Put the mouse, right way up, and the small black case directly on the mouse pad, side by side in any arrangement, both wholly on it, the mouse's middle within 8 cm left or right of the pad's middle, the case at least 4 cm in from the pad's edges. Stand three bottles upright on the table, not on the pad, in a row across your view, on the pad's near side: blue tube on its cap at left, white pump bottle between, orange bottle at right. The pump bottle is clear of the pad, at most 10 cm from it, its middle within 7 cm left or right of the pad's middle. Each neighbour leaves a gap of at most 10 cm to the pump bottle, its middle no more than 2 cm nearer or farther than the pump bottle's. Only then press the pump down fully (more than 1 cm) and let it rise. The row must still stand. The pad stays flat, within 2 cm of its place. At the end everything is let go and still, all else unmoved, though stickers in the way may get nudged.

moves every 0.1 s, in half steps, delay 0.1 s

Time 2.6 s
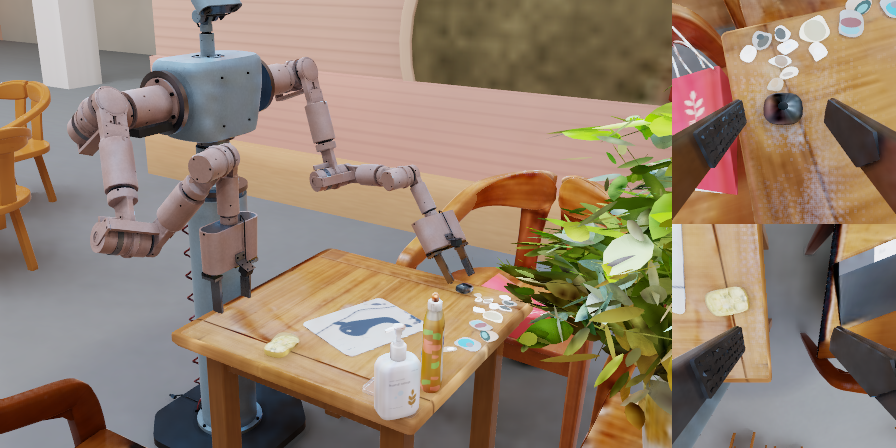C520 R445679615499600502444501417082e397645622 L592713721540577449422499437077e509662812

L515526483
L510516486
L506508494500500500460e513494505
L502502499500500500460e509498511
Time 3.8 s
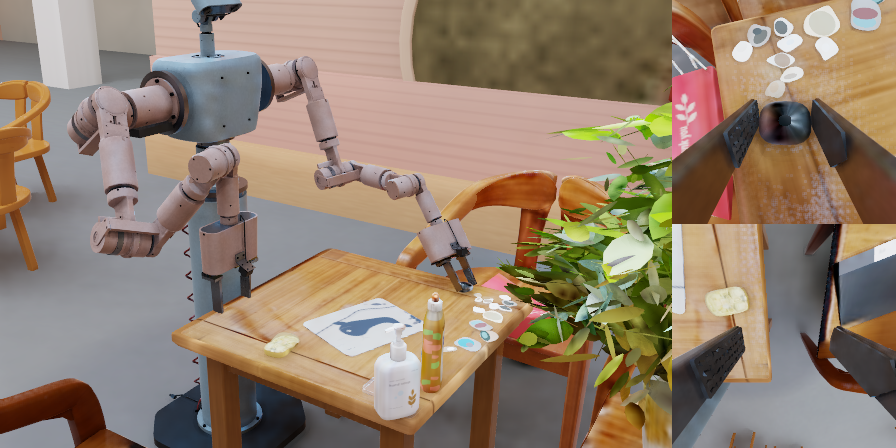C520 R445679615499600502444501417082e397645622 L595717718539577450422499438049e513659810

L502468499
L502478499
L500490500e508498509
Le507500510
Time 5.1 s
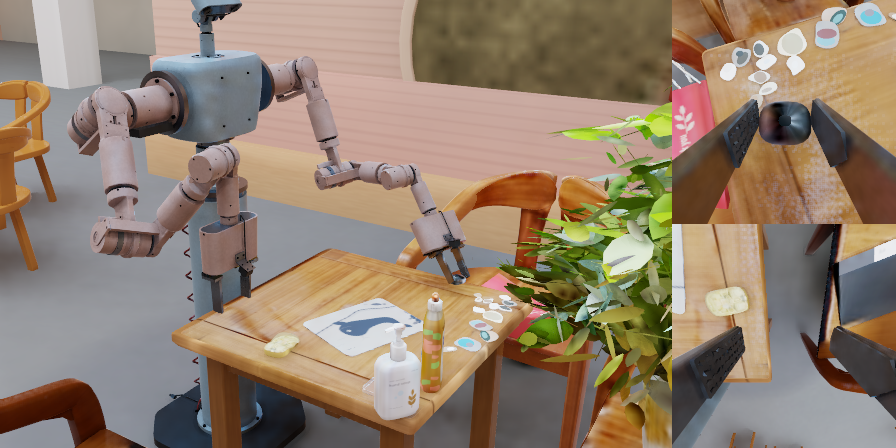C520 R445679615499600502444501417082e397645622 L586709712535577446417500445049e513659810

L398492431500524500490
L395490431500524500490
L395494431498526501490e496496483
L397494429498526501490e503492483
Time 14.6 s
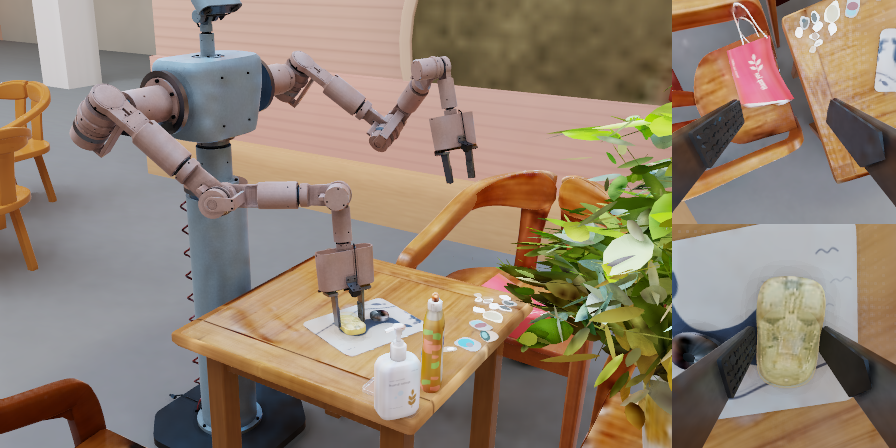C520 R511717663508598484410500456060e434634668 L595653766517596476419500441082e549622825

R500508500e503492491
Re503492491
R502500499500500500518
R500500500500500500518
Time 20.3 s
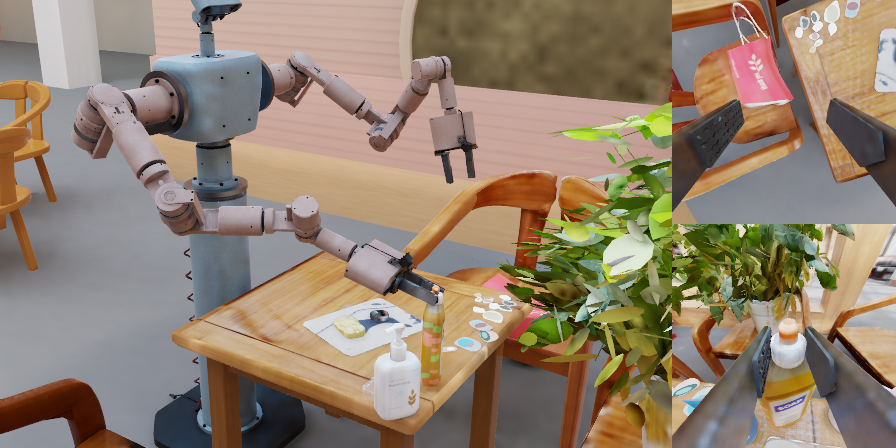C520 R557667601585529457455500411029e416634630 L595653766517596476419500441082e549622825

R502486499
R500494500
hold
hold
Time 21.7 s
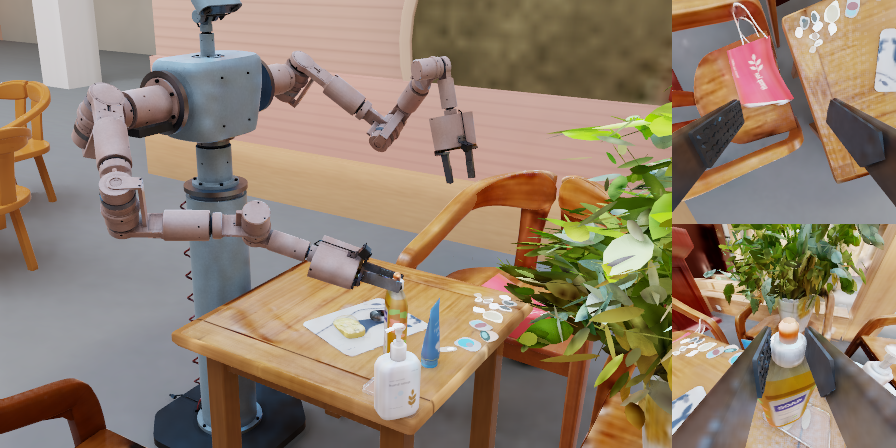C520 R534664611595528487487500401029e389625605 L595653766517596476419500441082e549622825

R396498575498462501490
R398498574497464499490e425444464
R399498575499462498490
R398500578498460501490
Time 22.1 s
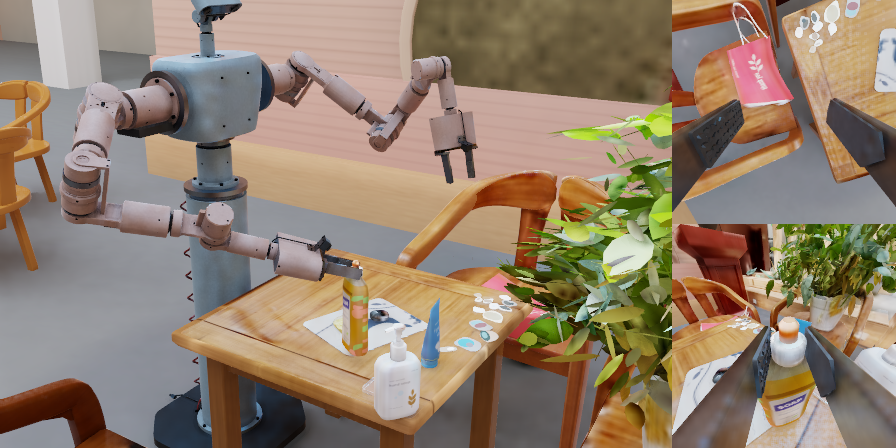C520 R513664629595528515516500401029e372614596 L595653766517596476419500441082e549622825

R400500577498462501490
R401500579499464498490
R400500581500462500490
R399500582500462500490e486446490
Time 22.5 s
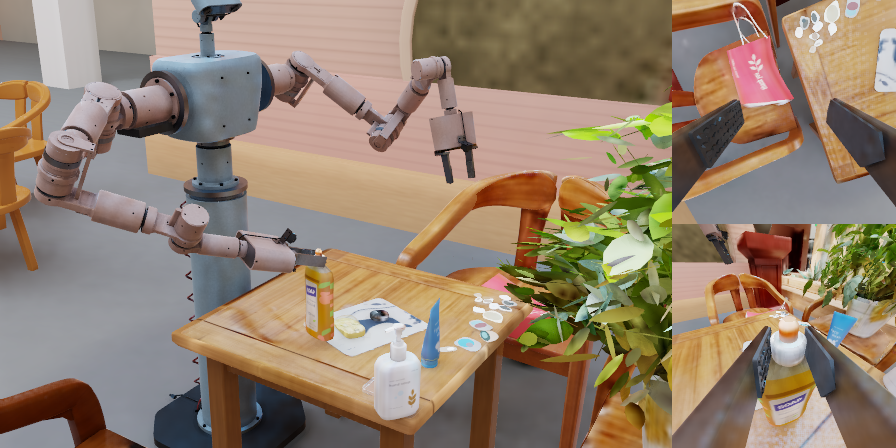C520 R491665647586528542543500410029e363603593 L595653766517596476419500441082e549622825

R404494579499464498490e493452493
R409494576503466501490
R426512562500470500490
R444528545500478500490
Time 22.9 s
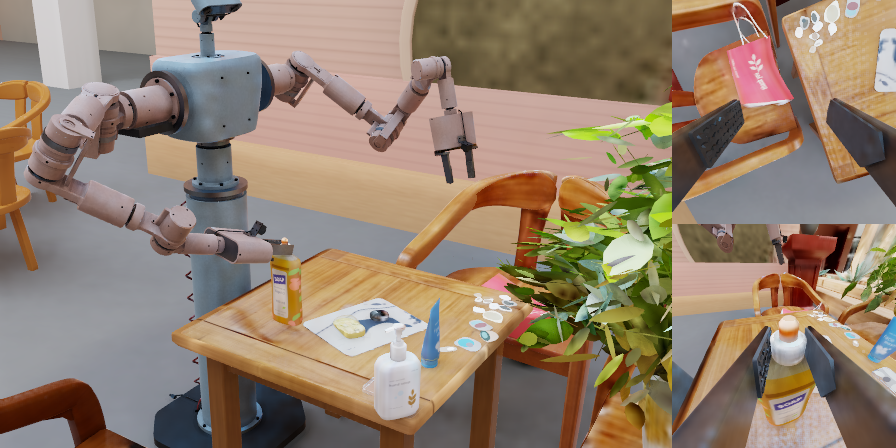C520 R471665664572528563566500425029e361596591 L595653766517596476419500441082e549622825

R470536527500488500490
R488542511
R496532505
R499522503
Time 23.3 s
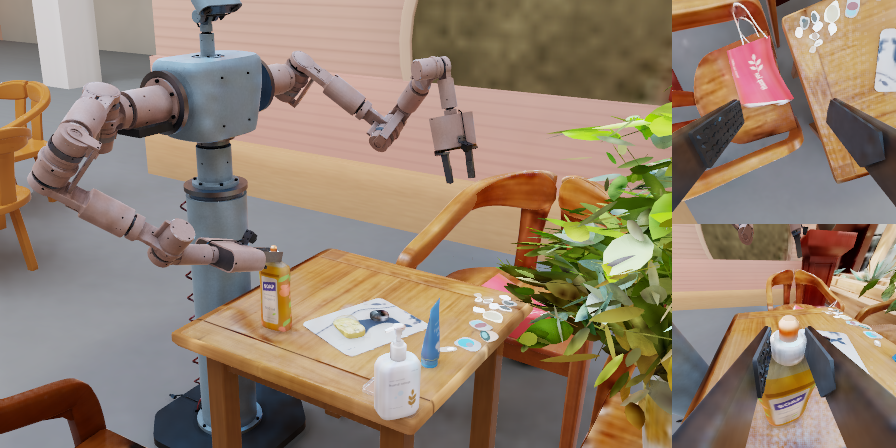C520 R465672668567528568572499430029e363599592 L595653766517596476419500441082e549622825

R500510500
R498504501
R500502500500500500526
R500502500500500500526
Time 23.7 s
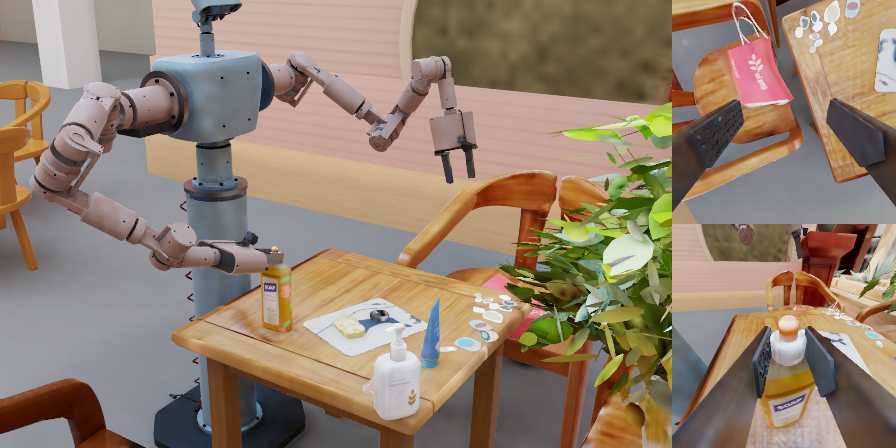C520 R466673669567527569572499430037e363601592 L595653766517596476419500441082e549622825

R500502500501500502510
hold
hold
hold
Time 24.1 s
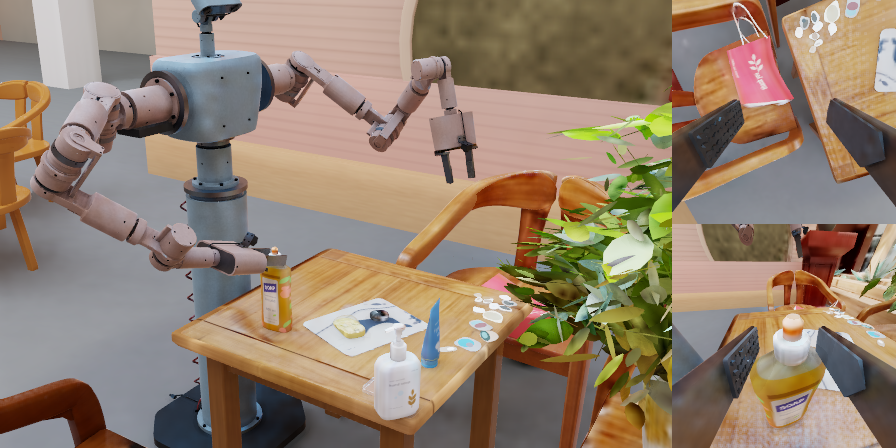C520 R465673669567528569572500430054e363601592 L595653766517596476419500441082e549622825

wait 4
R491496489
R482492481
R472488461
R466484446498504501500
R498492429496514501500
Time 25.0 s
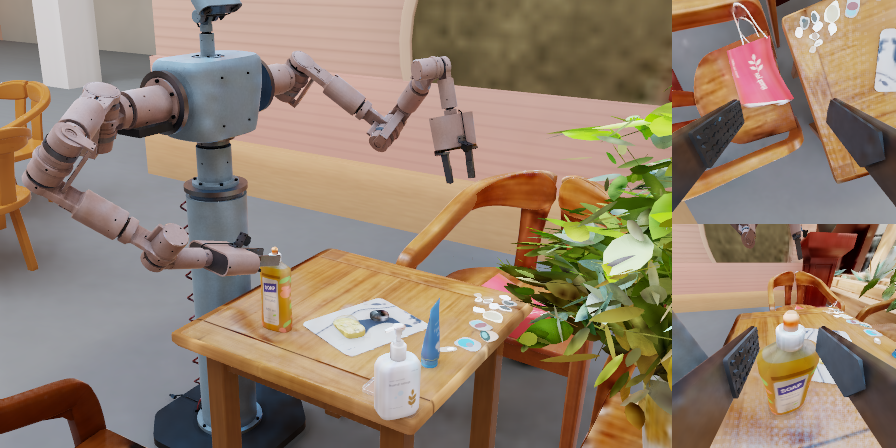C520 R461672664567528569572501430054e359598592 L595653766517596476419500441082e549622825

R529498418497524502500
R572506428498536504515
R605510434496544505515
R620510456497548507517
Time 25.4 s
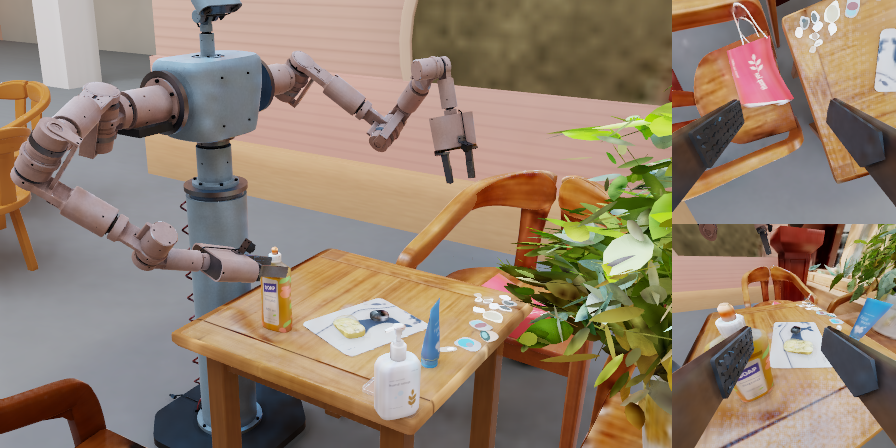C520 R471672647580531552555499416067e355598592 L595653766517596476419500441082e549622825

R625510474497548507513
R625512481500550507500
R626514483503552508500
R623518482506556508500
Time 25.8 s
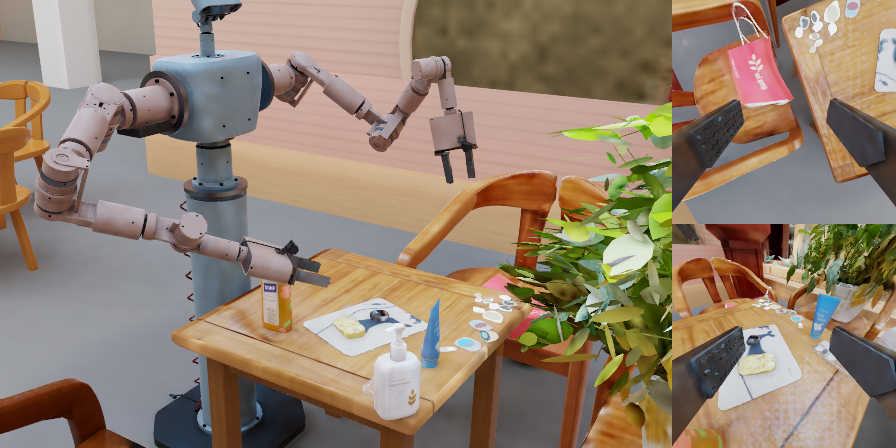C520 R498673639591536519521498402082e364617598 L595653766517596476419500441082e549622825

R624516484504558507500
R623512490503558505500
R624506494502558503500
R613506496502548503500
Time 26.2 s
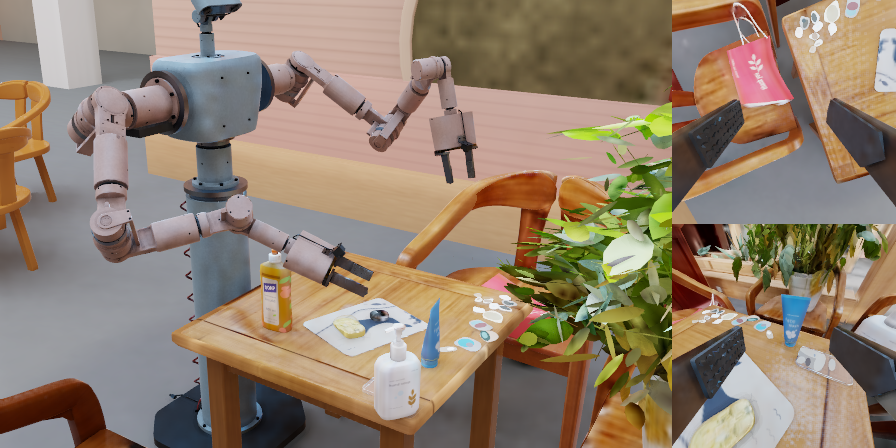C520 R524676633589540478477499403082e386645619 L595653766517596476419500441082e549622825

R601512497504538502500
R570512496503520501500e577504586
R542508501e538498542
R518504498
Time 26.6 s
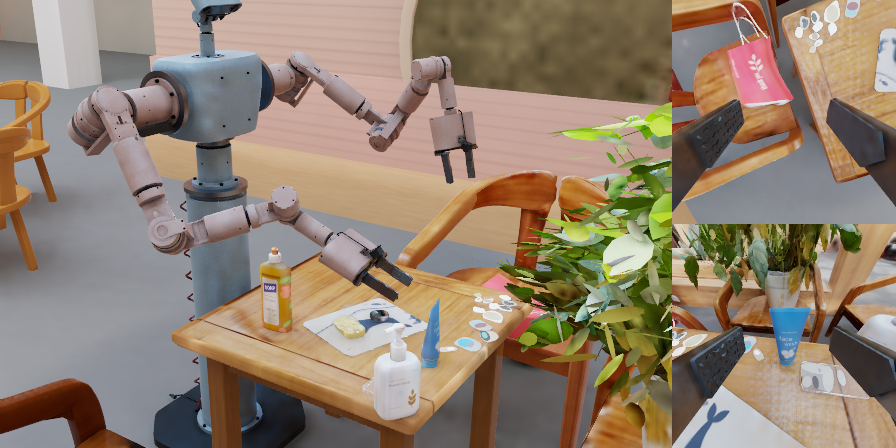C520 R542678631582542460456500410082e407651642 L595653766517596476419500441082e549622825

R504500499
hold
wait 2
R512506492
R525512483
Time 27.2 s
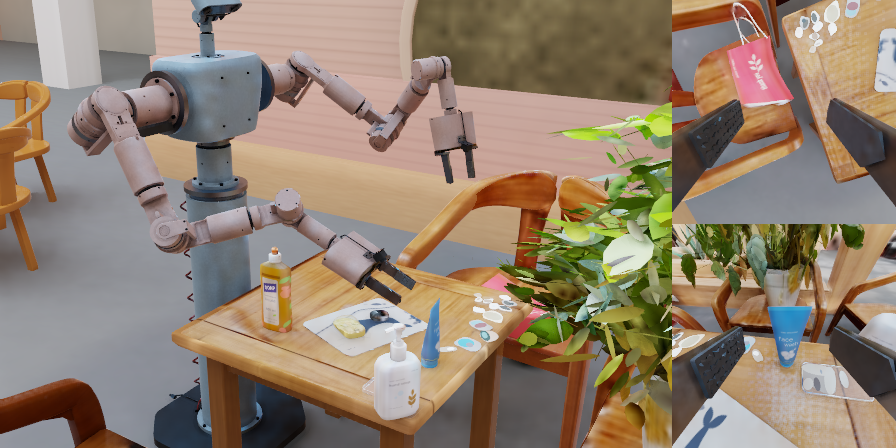C520 R543680631581542460456500410082e409651643 L595653766517596476419500441082e549622825

R551522468
R575532457
R571530462
R559524473
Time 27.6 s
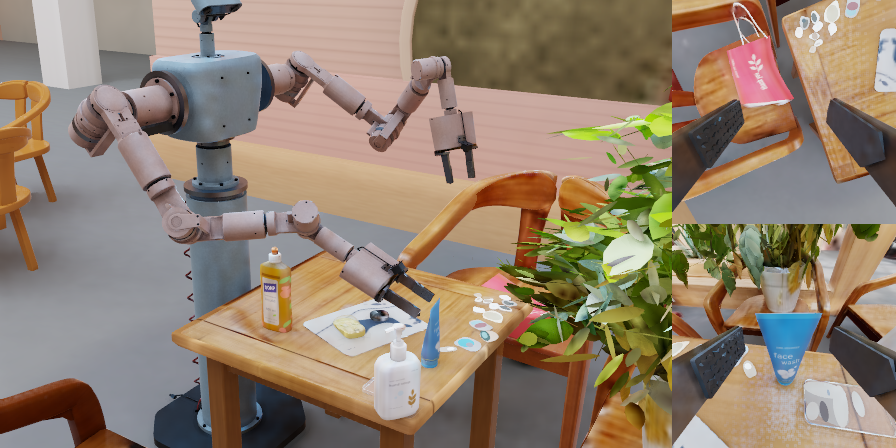C520 R555686623581542460456500410082e417645646 L595653766517596476419500441082e549622825

R540514485
R525510490
R514504496500502500460
R504500499500502500460
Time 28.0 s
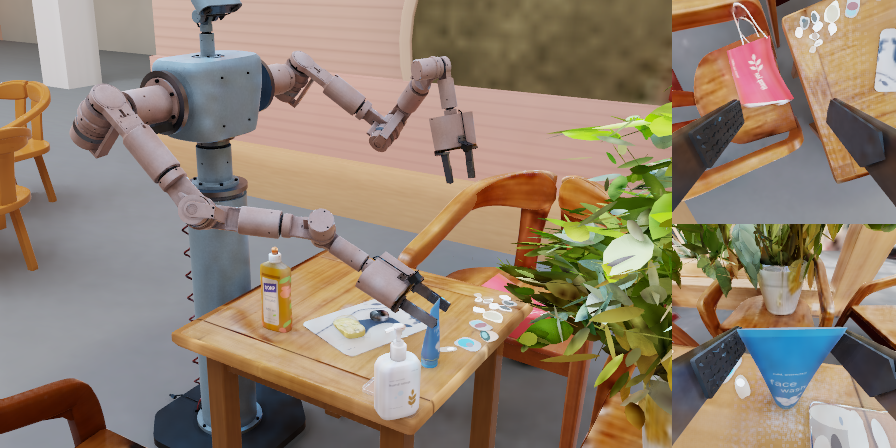C520 R562689619581542459455500411075e425639650 L595653766517596476419500441082e549622825

R501498502500500500460
R500500500500500500460
R500500500500500500460
R500492500
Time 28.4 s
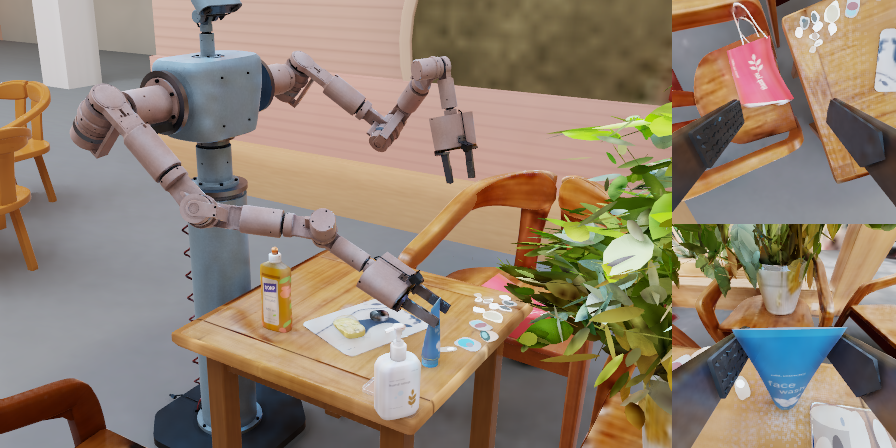C520 R562689620581542459455500411068e426639651 L595653766517596476419500441082e549622825

R499486498
R502472499
R500462500
R499468498
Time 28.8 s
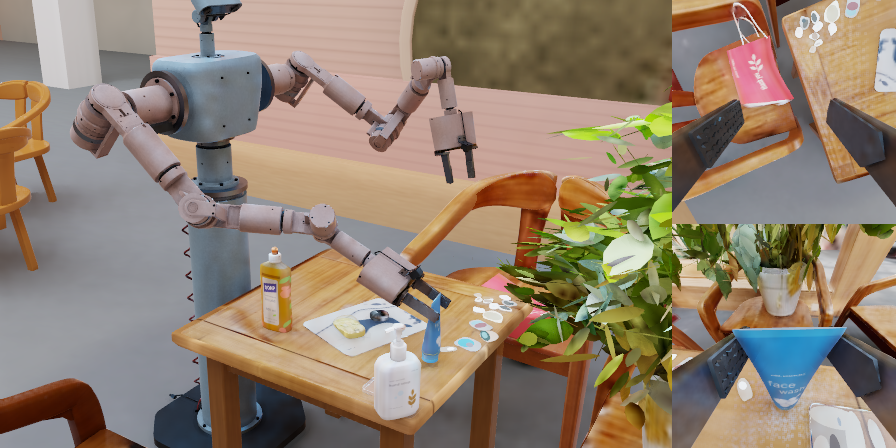C520 R562685620581542459455500411068e426638650 L595653766517596476419500441082e549622825

R501478497
R502490499
hold
hold
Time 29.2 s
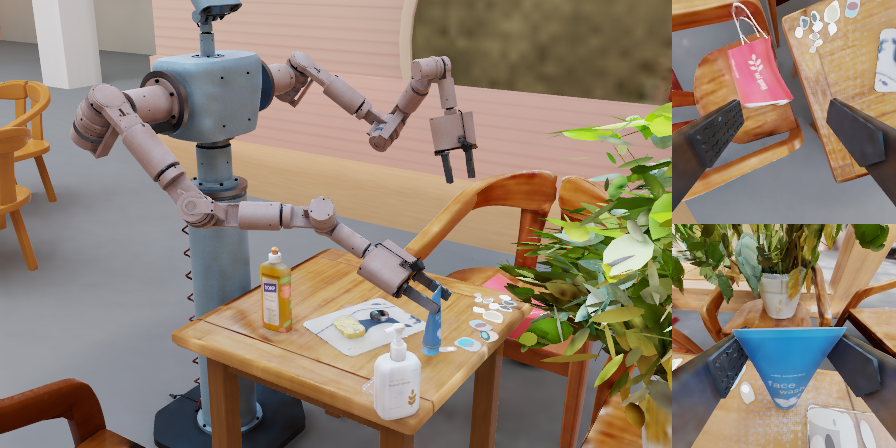C520 R563681620581542459455500411068e425638648 L595653766517596476419500441082e549622825

hold
R492498510500496500490
R487498521500494500490
R472500545500486500490
R461500567500476500490
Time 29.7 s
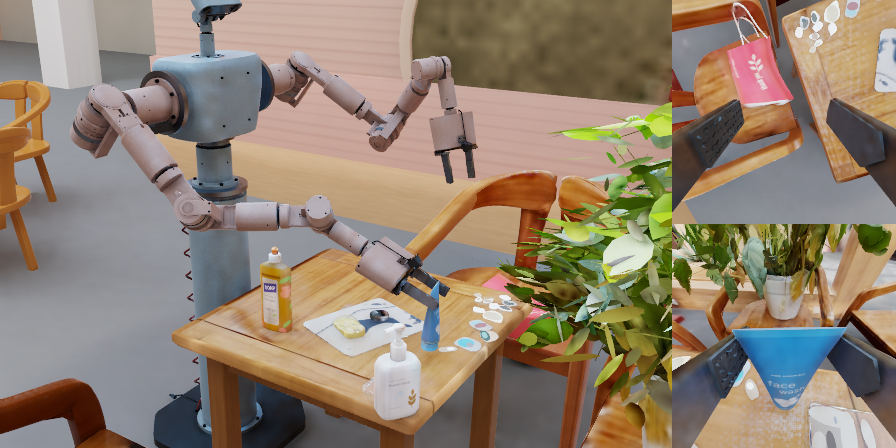C520 R561679623583542462459500409068e422640645 L595653766517596476419500441082e549622825

R445500587501470502490
R435500601501466502490
R434498610500464500490
R432498611500464500490
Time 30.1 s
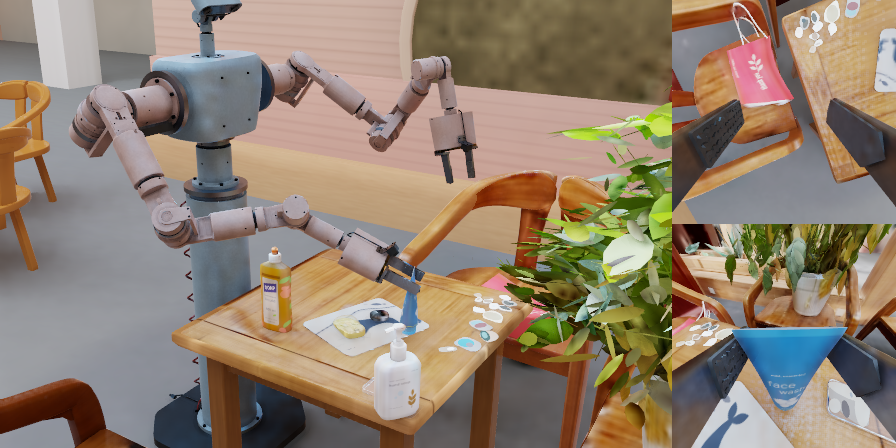C520 R550679644589542483481500402068e410644635 L595653766517596476419500441082e549622825

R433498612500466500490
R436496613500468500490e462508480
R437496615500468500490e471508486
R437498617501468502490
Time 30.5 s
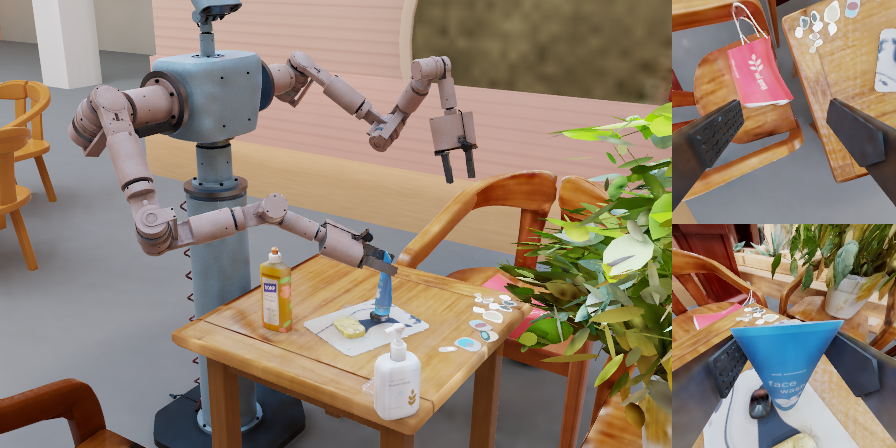C520 R536677668591542506506499400051e401646627 L595653766517596476419500441082e549622825

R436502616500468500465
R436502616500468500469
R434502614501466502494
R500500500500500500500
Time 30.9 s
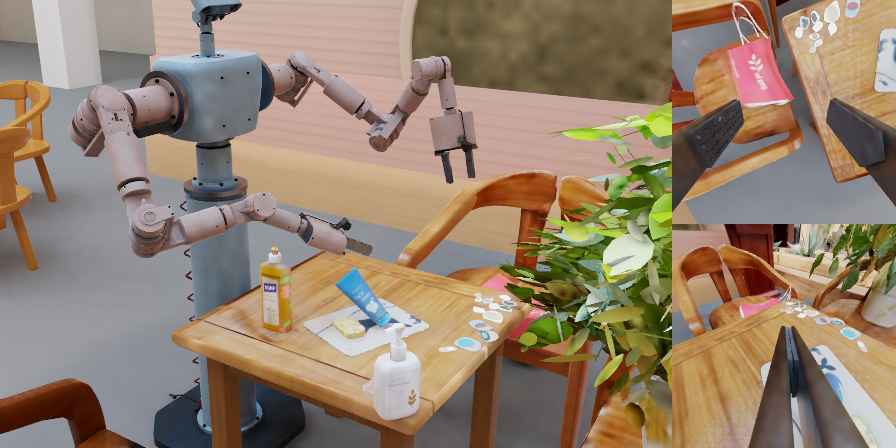C520 R522678694586543528531500405000e398645625 L595653766517596476419500441082e549622825

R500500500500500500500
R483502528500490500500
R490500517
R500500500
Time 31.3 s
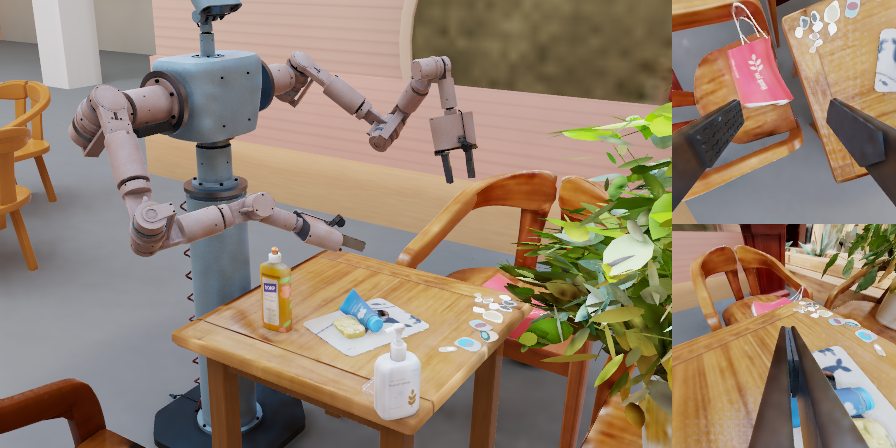C520 R520678698585543532535500406000e398644624 L595653766517596476419500441082e549622825

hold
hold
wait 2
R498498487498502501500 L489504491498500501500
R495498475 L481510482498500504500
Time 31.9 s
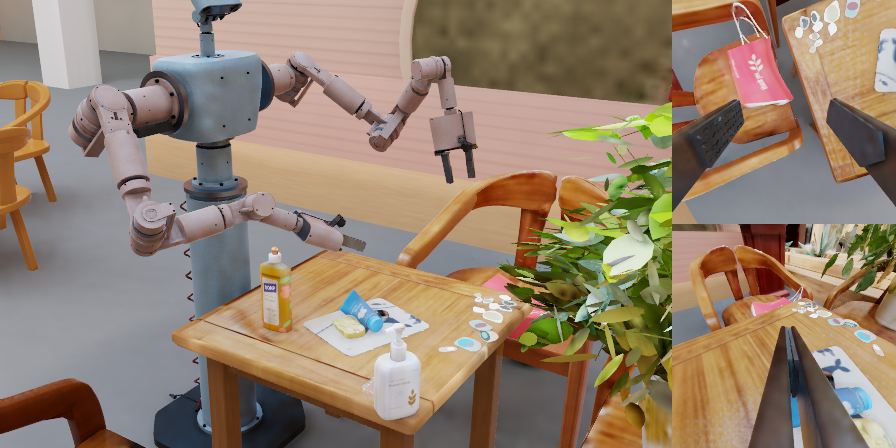C520 R520678697585543531534500406000e397643623 L595653766517595476419500441082e549623825

R489496447499504506500 L459524460494502506500
R484494422498506508500 L439536442492504510500
R480488395497510509500 L422546427492506513500
R476486374495512511500 L411550418490506514500
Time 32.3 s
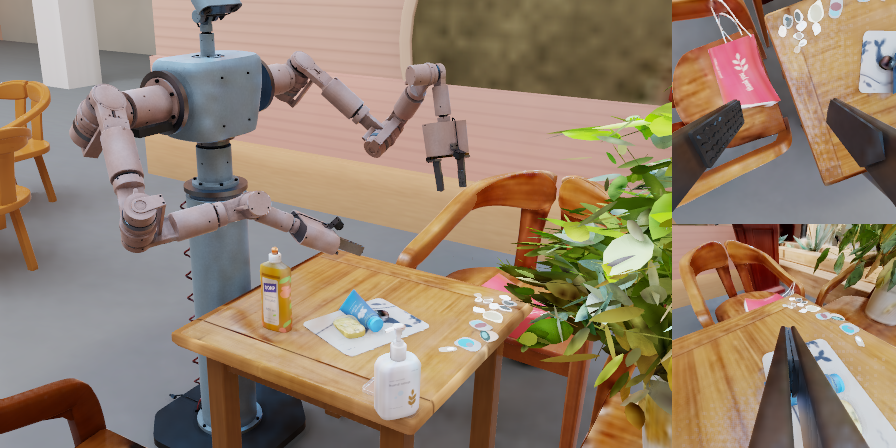C520 R518677684584546528531501405000e394637615 L585658757511595472419492442082e545628821

R473486366495514511515 L406552414488506515500e446558445
R472486365496516512515 L407554415488506515500e440558444
R468484367496518512521 L406554414487506513500
R468482367498520511515 L404552415487506513500
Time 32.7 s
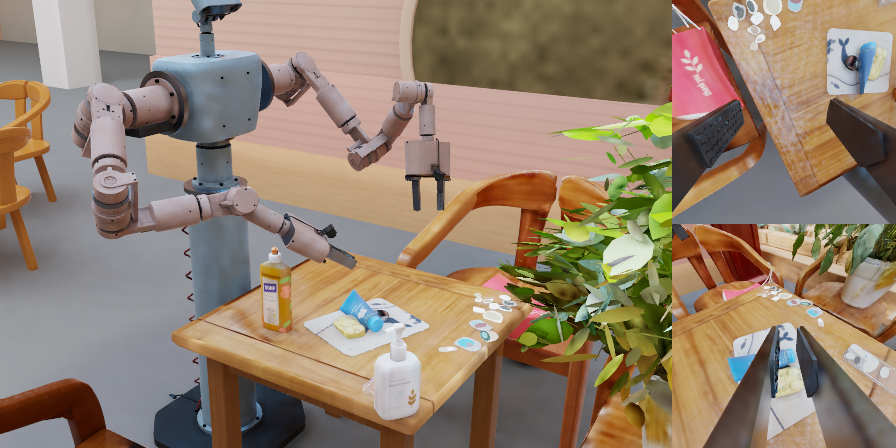C520 R512674658582554518521500402021e385625604 L567669739501593464418480447082e535639811

R467482368498522511520 L405552417487504513500
R465482369497524509516 L405552417487502513500
R465482369498524508519 L404554418485502513500
R463482370499526510515 L403552421482502512500
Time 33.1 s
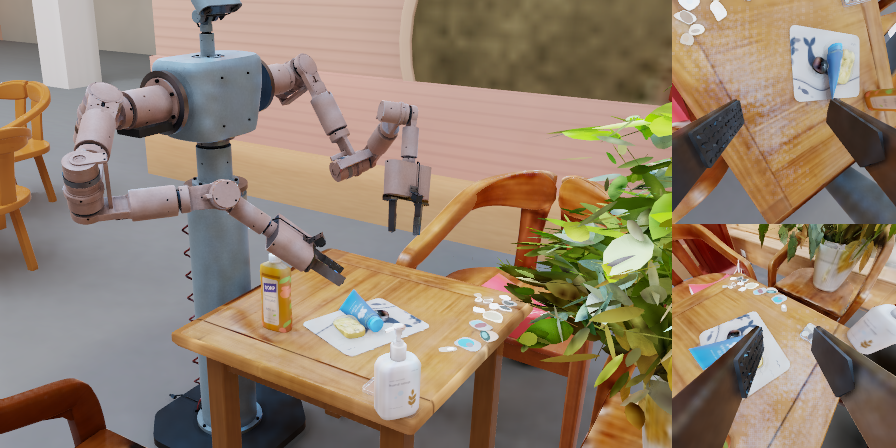C520 R504671631579561504505500400051e376615597 L548680721492589454419467451082e523649805

R462480369499528510519 L400552423479500512500
R463480370500526507516 L398552424477498513500
R466482385500524507512e468482492 L414554433482498512500
R468484399500522507507 L431554440485498510500
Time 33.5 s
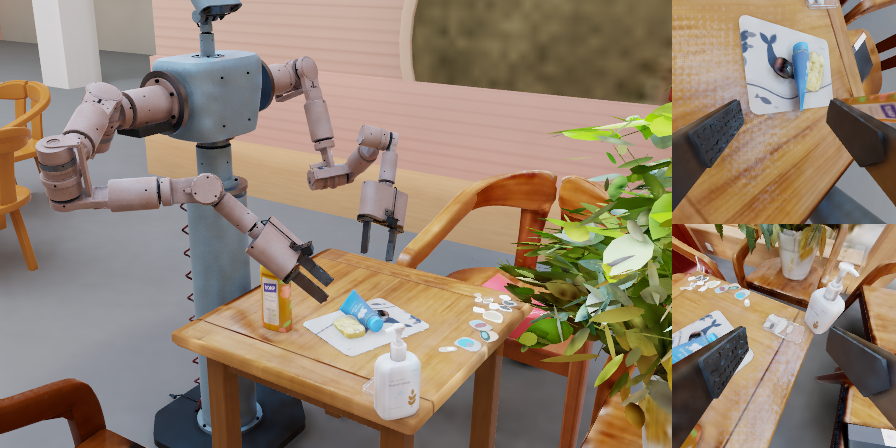C520 R497667604574566489486500401078e368608594 L528690705485579441423453457082e508659804

R480490431501514504500 L458540459492500506500e487514516
R487494458501510502500 L478530474e515502519
R495496482 L496516491
R498498494 L499504498
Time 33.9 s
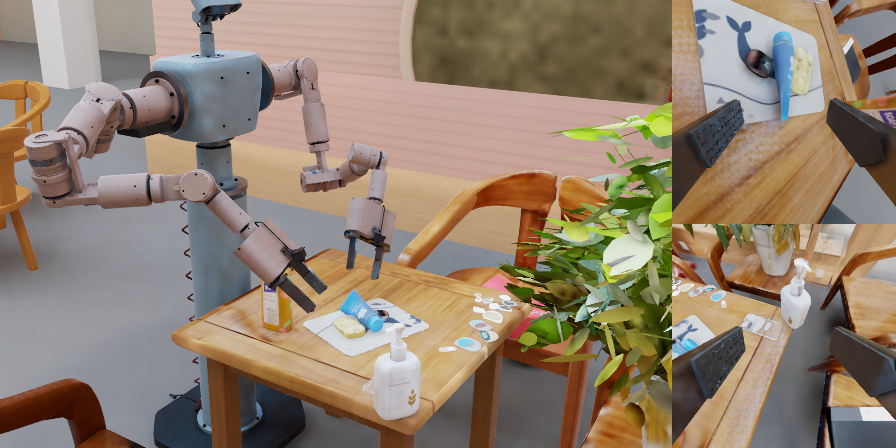C520 R493665592571568483476500403082e365606593 L520698697482575437425448459082e503663805

hold
hold
L497510495500498500483
L491522489499498498483
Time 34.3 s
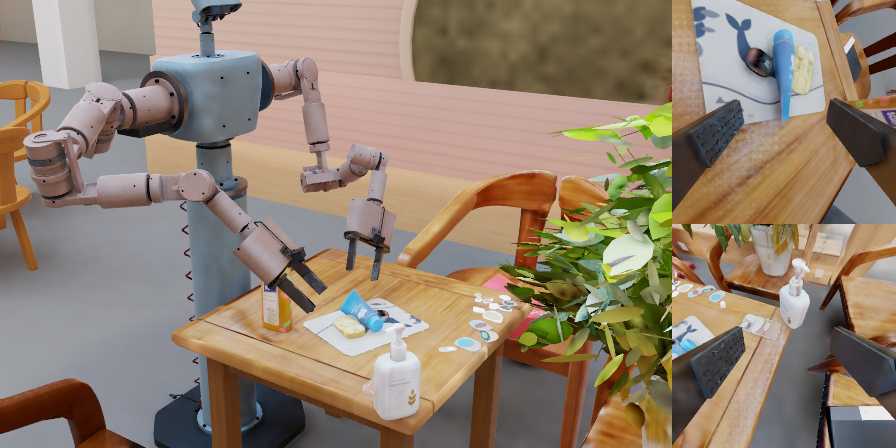C520 R493665591571568482476500403082e365606593 L520698696483576437425449459077e503663805

L480546475501498497477
L474566462502498496481e494502499
L478562460501500497483e509496496
L487556463501502497487
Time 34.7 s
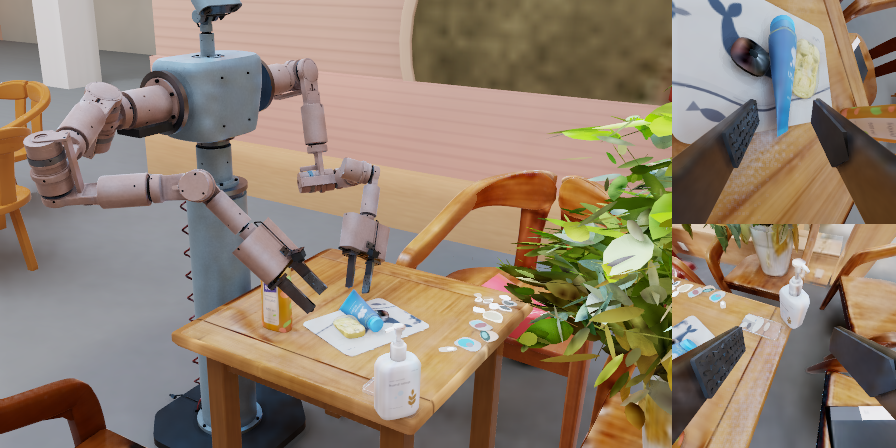C520 R493665591571568482476500403082e365606593 L516708690485576437425450458047e500663804

L494536473500500500495
L494520480
L499510491500500500461e519494504
L499500498500500500461e520496508
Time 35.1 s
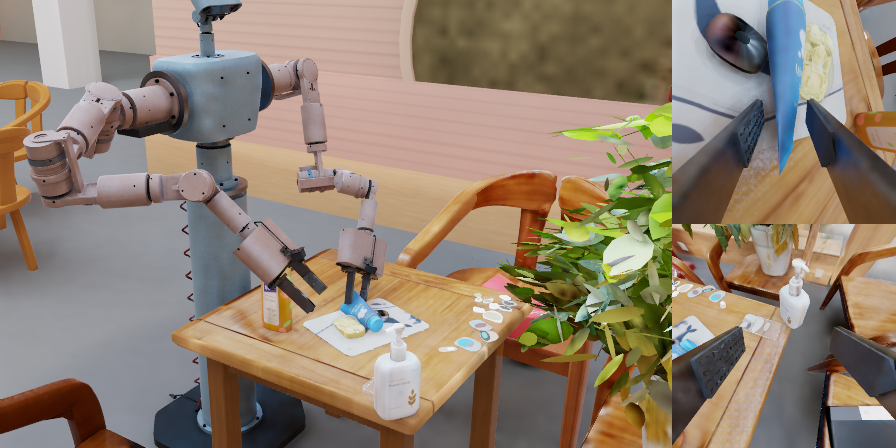C520 R493665591571568482476500403082e365606593 L515716685485576437424450458030e501662802

L502500503499500498480
L500502500500500500481
L500500500500500500481
L500488500
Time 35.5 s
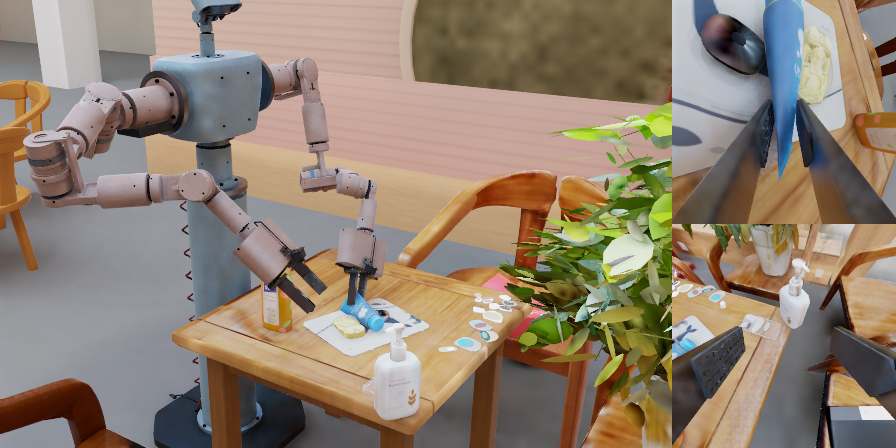C520 R493665591571568482476500403082e365606593 L515715685485576437424450458021e503662803

L500480500
L502462499e527488501
L502446499e534484501
L503456501
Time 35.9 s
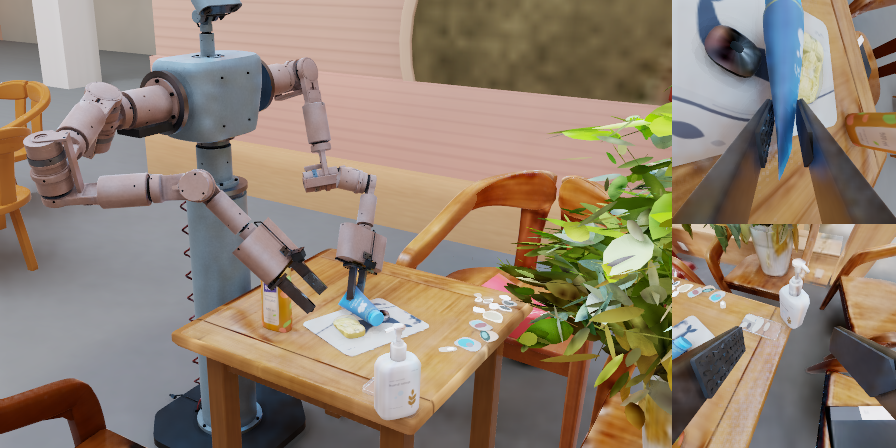C520 R493665591571568482476500403082e365606593 L514710685485576437425450457020e505661803

L502470499
L500486500
L499496498e513494501
Le511494502
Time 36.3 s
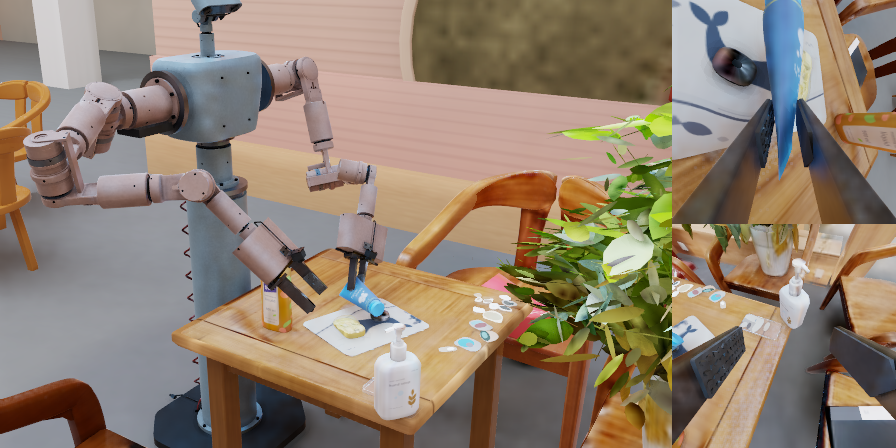C520 R493665591571568482476500403082e365606593 L514705685485576437425450457020e508659803

hold
hold
hold
L499498503504498499490
L498494508508498502490
